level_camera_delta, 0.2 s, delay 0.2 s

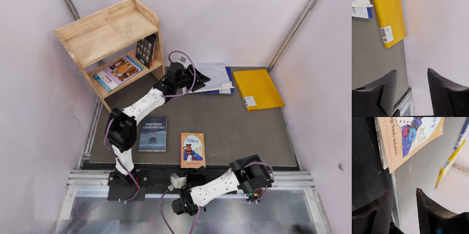R 105 871 182, 3 62 78, -1 -78 62, 32. L 128 672 567, 78 30 55, 39 -92 -6, 42. Camera 938, -2 88 48, 100 2 0

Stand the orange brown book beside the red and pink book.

R500500500500500500501 L499485494503505493501
